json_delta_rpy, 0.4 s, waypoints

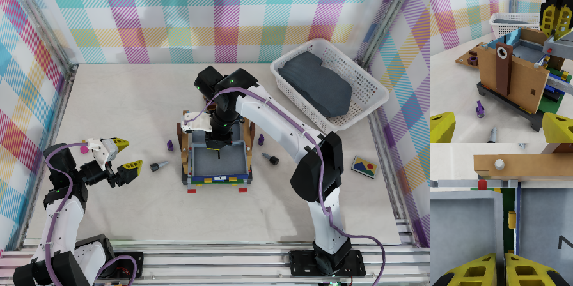R 291 9 188, -6 28 -96, 100 4 -5, 5. L 260 226 189, 59 -78 -20, -80 -60 1, 69. Camera -159 -6 967, 50 1 -87, -1 -100 -1

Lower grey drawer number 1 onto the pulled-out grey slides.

{"right": {"position": {"x": 13.7, "y": 6.7, "z": -16.7}, "rotation": {"roll": 0.5, "pitch": -2.4, "yaw": -1.7}, "grip": 0.00}, "left": {"grip": 0.75}}
